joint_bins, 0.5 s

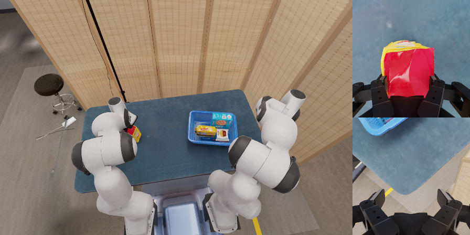R joints -47 -8 4 -133 1 125 -137, 356 -584 274, 0 0 -100, 75 -67 0, 85. L joints -11 9 18 -135 -5 143 81, 510 314 146, 1 -1 -100, -90 43 -1, 56. Camera -151 6 1261, 55 -2 -84, -8 -100 -2

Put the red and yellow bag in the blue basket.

128 128 128 128 128 128 128 254 114 107 115 141 138 95 86 47
